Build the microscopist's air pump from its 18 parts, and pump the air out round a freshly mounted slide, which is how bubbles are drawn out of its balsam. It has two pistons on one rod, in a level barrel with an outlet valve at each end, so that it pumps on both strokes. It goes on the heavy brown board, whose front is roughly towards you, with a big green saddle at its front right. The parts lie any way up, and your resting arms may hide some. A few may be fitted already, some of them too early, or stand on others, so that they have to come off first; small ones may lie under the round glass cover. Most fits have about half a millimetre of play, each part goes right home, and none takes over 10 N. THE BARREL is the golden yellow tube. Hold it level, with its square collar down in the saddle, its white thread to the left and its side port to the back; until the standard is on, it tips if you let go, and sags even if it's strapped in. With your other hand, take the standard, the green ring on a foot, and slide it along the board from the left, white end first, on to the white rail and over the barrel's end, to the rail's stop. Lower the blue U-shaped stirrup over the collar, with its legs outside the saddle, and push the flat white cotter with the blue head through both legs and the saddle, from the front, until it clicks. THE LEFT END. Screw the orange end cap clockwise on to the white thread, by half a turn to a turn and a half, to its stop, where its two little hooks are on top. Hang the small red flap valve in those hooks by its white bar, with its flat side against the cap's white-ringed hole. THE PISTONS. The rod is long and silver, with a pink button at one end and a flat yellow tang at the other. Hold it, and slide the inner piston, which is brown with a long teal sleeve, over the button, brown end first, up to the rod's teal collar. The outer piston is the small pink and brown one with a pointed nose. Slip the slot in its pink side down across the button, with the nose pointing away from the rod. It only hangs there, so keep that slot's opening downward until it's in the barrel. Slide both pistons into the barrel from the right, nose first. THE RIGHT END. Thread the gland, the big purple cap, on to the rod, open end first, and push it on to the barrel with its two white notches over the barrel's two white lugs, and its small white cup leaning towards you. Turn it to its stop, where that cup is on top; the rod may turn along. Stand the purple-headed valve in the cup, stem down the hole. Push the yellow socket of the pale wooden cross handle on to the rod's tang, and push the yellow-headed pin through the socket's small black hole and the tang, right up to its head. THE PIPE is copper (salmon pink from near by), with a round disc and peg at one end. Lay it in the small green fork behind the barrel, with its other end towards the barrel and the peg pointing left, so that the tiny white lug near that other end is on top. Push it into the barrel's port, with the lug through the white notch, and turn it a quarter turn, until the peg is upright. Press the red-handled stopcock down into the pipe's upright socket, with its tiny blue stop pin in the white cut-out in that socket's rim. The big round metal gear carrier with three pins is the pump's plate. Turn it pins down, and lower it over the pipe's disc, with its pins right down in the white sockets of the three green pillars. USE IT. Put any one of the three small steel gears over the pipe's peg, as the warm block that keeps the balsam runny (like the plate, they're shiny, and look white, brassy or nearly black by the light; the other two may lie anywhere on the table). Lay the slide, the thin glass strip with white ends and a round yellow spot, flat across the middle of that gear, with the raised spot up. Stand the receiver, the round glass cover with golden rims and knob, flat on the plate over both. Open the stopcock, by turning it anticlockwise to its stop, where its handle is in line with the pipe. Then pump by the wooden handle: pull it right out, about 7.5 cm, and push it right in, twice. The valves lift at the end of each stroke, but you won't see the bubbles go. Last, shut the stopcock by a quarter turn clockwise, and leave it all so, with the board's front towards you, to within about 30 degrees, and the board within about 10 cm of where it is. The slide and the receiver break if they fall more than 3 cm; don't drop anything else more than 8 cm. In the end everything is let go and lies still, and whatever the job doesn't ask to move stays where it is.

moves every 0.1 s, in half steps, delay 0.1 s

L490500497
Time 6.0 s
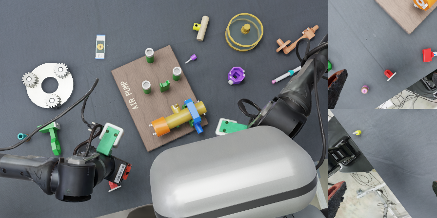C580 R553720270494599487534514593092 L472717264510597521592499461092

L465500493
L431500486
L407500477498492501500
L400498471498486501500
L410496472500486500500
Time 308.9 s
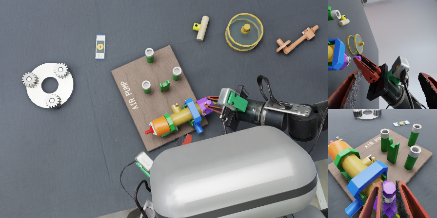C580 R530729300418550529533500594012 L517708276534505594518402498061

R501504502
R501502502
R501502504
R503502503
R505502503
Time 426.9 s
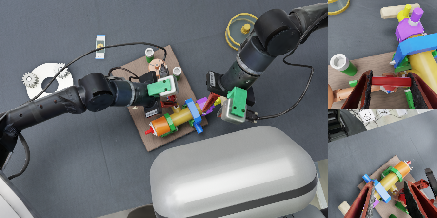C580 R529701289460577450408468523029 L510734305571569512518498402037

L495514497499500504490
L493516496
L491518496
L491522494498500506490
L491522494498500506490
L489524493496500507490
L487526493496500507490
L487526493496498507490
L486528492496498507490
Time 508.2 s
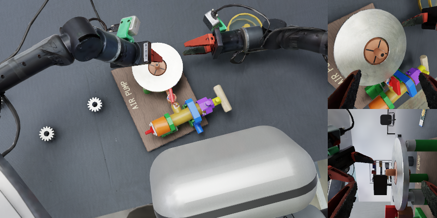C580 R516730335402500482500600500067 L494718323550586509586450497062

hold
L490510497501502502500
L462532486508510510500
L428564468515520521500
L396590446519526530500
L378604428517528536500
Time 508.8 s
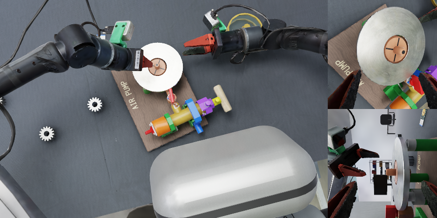C580 R516730335402500481500600500067 L482726320539591514591464479062

L371600418517530538500
L375588415515530537500
L390574417512526532500
L413556429507520527500
L445536448502512517500
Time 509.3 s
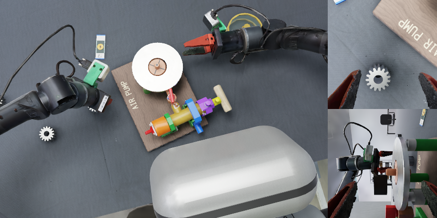C580 R516730335402500481500600500067 L455744304514596522587498451062

L478518474498504506500
L497508489
L502504494
L503504495
L505504495
L505504495
L503504497
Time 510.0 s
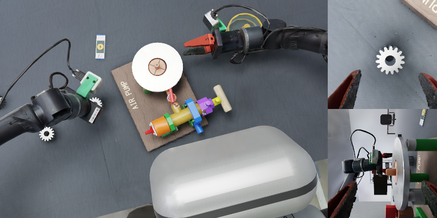C580 R516730335402500481500600500067 L452746300512597521587500450062

hold
hold
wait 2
L504522507
L511568520
L516586519
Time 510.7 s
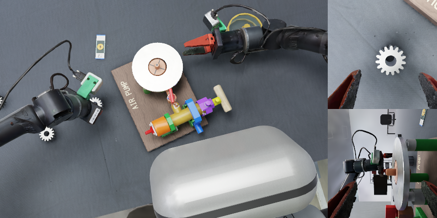C580 R516730335402500481500600500067 L451751303511597523587502450062

L520556503
L513520497
L503504503
L498500506
L498500506
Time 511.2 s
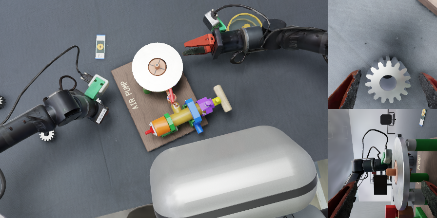C580 R516730335402500481500600500067 L454758302512597521586500450062

hold
hold
L499500502501500498460
L500500500501500498460
L498500499500500500460
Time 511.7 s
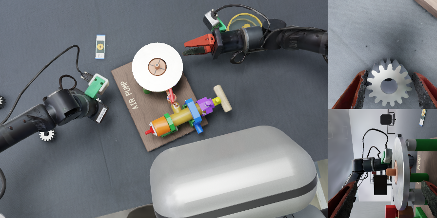C580 R516730335402500481500600500067 L454758303513597521586500449042

L501500498500500500460
L501500498500500500460
L500500500500500500460
L499460498
L497422497499498502490
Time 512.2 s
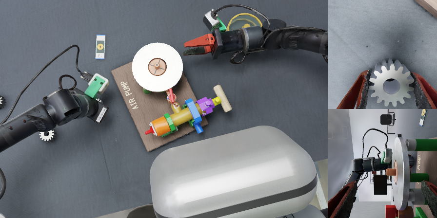C580 R516730335402500481500600500067 L455757301513597520586499449042

L494396507
L492388516506500502490
L494388515
L494390515506500502490
L494390515508500502490
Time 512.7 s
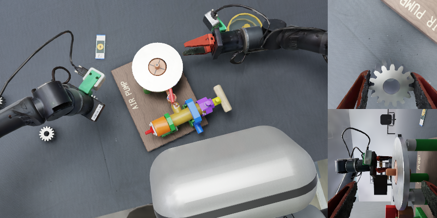C580 R516730335402500481500600500067 L455735301513598518586498449042

L494390513506500502490
L495390511
L494390513506498502490
L495428511508498502490
L495464511508500502490
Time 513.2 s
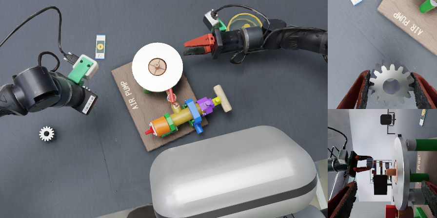C580 R516730335402500481500600500067 L454713302513597519586499450042

L497490503
L498494501
L498494501
L498494501
L499494504
L499496502
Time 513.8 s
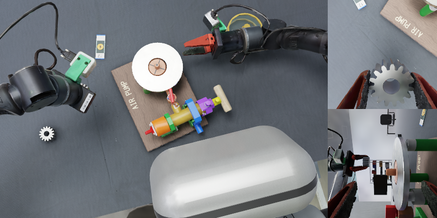C580 R516730335402500481500600500067 L454712302512597520586500450042

hold
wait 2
L510504511
L534514534500508500490
L575528561500516500490
L620542579498526499490
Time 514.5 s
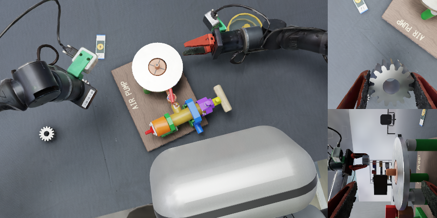C580 R516730335402500481500600500067 L457713308511597521585502447042

L659552581497532497490
L679556572497532495490
L683554552499530496490
L661544532499526496490
L614530514497518497490
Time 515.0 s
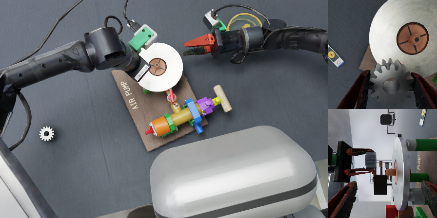C580 R516730335402500481500600500067 L492724325517597518572501430042

L560516501497510497490
L521508499
L504506499
L502506499
L502506499
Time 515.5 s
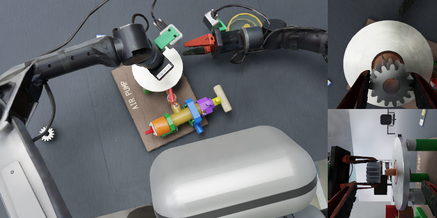C580 R516730335402500481500600500067 L499725326518597517569500427042

L503506497
L502504499
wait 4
L500504500
L499506502
L498508501501500502490
L499508502
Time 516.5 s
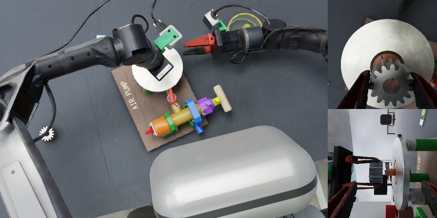C580 R516730335402500481500600500067 L499727326519597517569499428042

L500506500
hold
hold
hold
hold
hold
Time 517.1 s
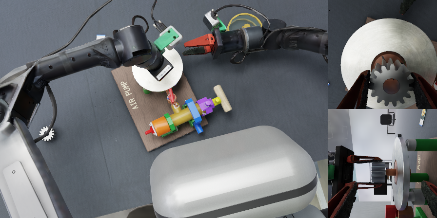C580 R516730335402500481500600500067 L498728326518597517569500427042

hold
L502502501500508500490
L504504501498516499490
L504504501499512498490
L504504501
L500506500
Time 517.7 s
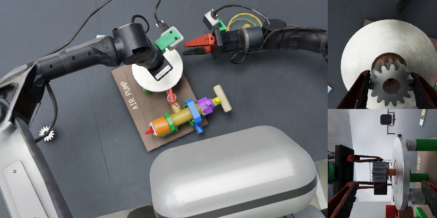C580 R516730335402500481500600500067 L499728326519597515563500422042

L499506498500492500490
L499506496500482500490
L499506496500480500490
L501506496500480500490
L500506500500490500490
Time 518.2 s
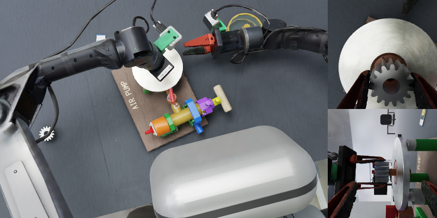C580 R516730335402500481500600500067 L499729326517597518574499433042

L502506501
L498506499500508500490
L498506499500516500490
L498506499498510499490
L498506501
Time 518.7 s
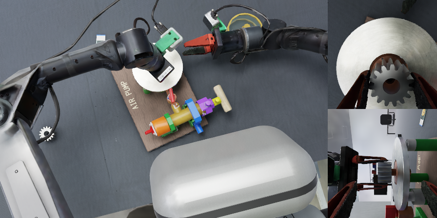C580 R516730335402500481500600500067 L499731326518597517569500428042

L498508499
L501508498
L500508500
L500508500
L502508499
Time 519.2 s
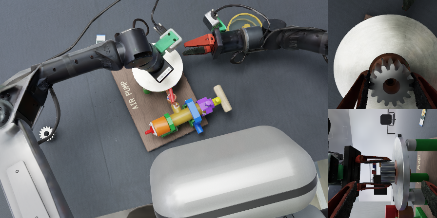C580 R516730335402500481500600500067 L498732326518597516569500428042

L502508499
L502508499
L501508498
L499508498
L497508497498500501490
L496506499
L498508499
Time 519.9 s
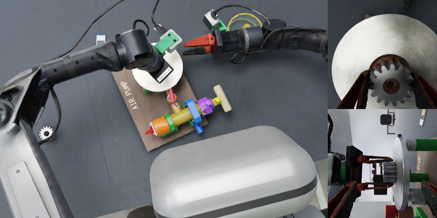C580 R516730335402500481500600500067 L499733326518597516569500428042

L499510498
L497512495
L497514495
L497514495
L497512495
L497512495
L497514495
L500500500
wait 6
L498502499502500501526
L498500499502500501526
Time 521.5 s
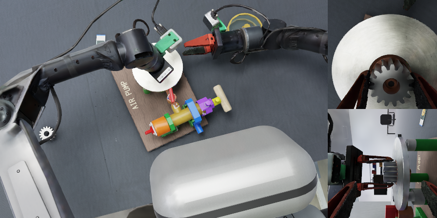C580 R516730335402500481500600500067 L499733326517597517569500428045

L501500498500500500522
hold
hold
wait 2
L495470495
L488440491
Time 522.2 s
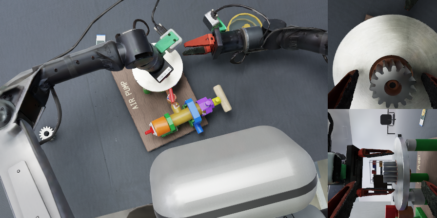C580 R516730335402500481500600500067 L499733324518597515569499427067

L484412498
L482398506
L489430510
L493468511
L495490505
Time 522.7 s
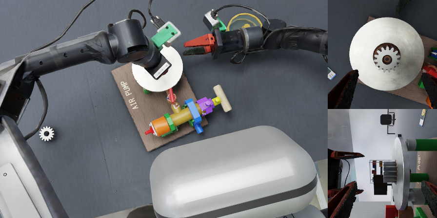C580 R516730335402500481500600500067 L497717324517597517569500427067

hold
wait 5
L486488513501486498500
L460462535501464496500
L449452544502460494500
L462464535505476497500
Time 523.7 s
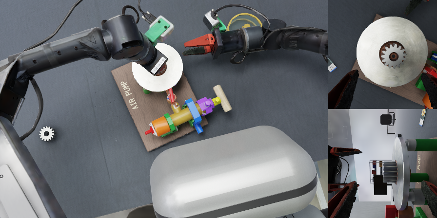C580 R516730335402500481500600500067 L491713327516597518581497441067

L485484517504492499500
L498496506
L501498504
L501498504
L503500505
L501500502
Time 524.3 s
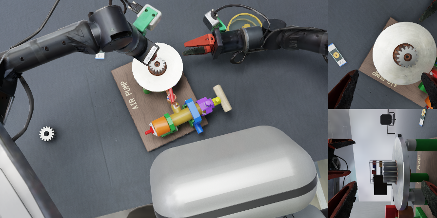C580 R516730335402500481500600500067 L489711329516597520583498444067

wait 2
L484518512500490500500
L440570540501464498500
L384636554499436496500
L336690535494422498500
L324698501491426504500
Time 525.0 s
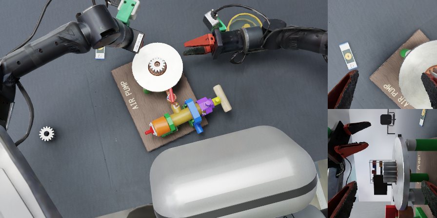C580 R516730335402500481500600500067 L471729342508595529597499478067

L370650476490450506500
L443576474493480502500
L489526487496496499500
hold
hold
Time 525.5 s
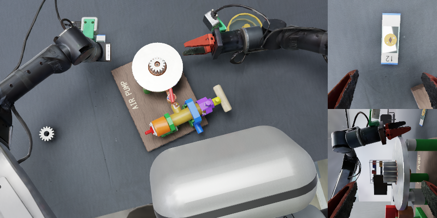C580 R516730335402500481500600500067 L454749338500597525600500500067

hold
L499504502500500500478
L499506502500500500478
L501508502500500500489
L503508503
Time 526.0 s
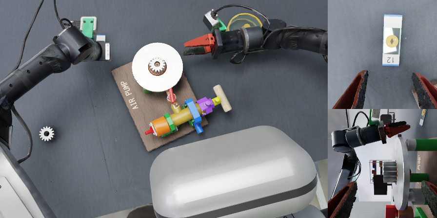C580 R516730335402500481500600500067 L454749339500597526600500500046

L505508503
L506508502
L504510501
L504512501
L502512501
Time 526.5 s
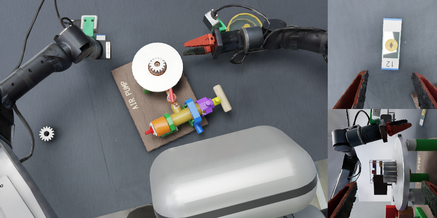C580 R516730335402500481500600500067 L454750340500596526600500501046

L504512499
L504512499
L504512501
L504512501
L504512501
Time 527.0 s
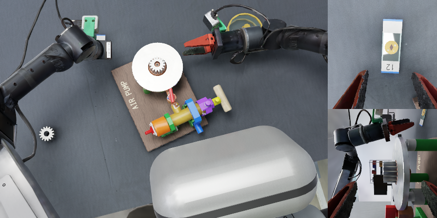C580 R516730335402500481500600500067 L454752341500596526600500501046

L504512499
L504512499
L504512501
L504512501501502498500
L504512501
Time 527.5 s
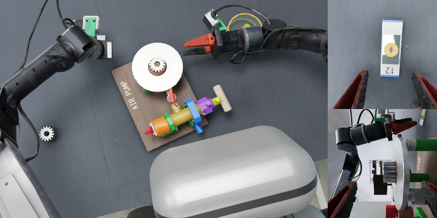C580 R516730335402500481500600500067 L455753341500596527600500500046

L502512499
L502512499
L504512499
L504512499
L504512501
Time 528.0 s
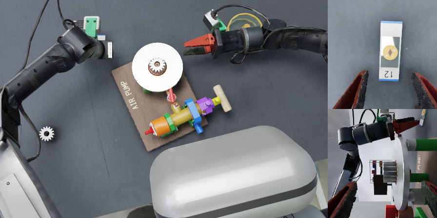C580 R516730335402500481500600500067 L455755342501596527600499500046

L502512501
L502512499
L502512499
L502512499
L502510499
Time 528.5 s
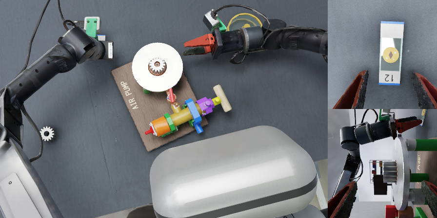C580 R516730335402500481500600500067 L455757342501596527600499500046

L503510497
L502510499
L502510499
L503508497
L505508497
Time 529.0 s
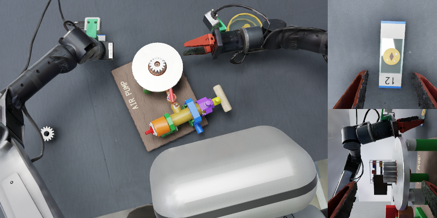C580 R516730335402500481500600500067 L455758342501596527600499500046

L503508497
L503510497
L502510499
L502510499
L503508497
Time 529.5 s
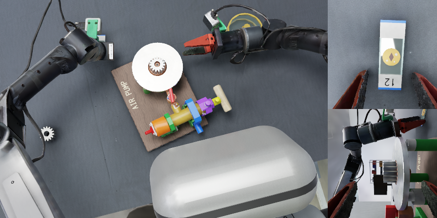C580 R516730335402500481500600500067 L455759343501596527600499500046

L500500500
hold
hold
hold
hold
L500500500500500500460
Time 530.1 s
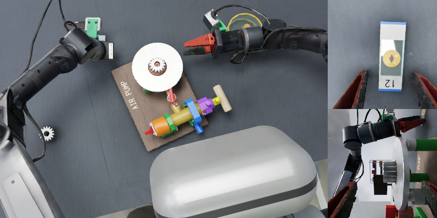C580 R516730335402500481500600500067 L455759343501596527600500500046

L500500500500500500460
L500500500500500500469
L500500500500500500476
L500500500500500500476
L500500500500500500476
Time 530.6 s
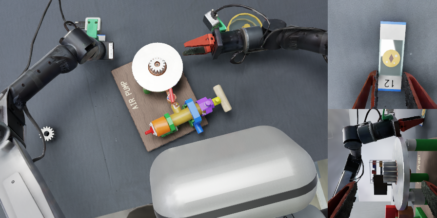C580 R516730335402500481500600500067 L455759343501596527600500500025

L500460500
L498418499
L497392505
L486384513506498502490
L487388509506496502490
L492390506
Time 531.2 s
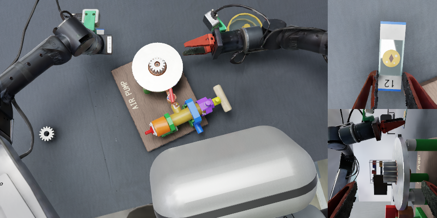C580 R516730335402500481500600500067 L456740341501597525600499500025

L492428506
L492466508
L496490501
hold
hold
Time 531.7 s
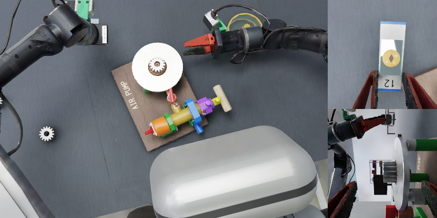C580 R516730335402500481500600500067 L455730343501596528600499500025

hold
hold
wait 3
L529496493500510500490
L597484470498536499490
L670468437500564500490
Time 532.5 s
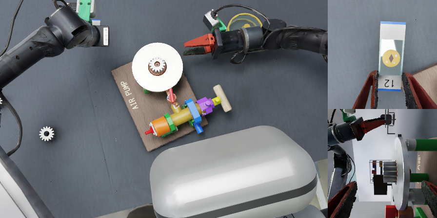C580 R516730335402500481500600500067 L460730339502596526600500492025

L710458409501582498490
L688456401502578501490
L621466425504554501490
L554482467504526501490
L512494495502508501490
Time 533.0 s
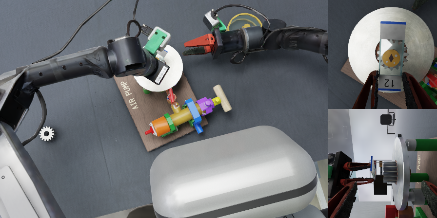C580 R516730335402500481500600500067 L496723320516596522583499445025

L501498502
L501498504
L501498504
L501496502
L501496502
hold
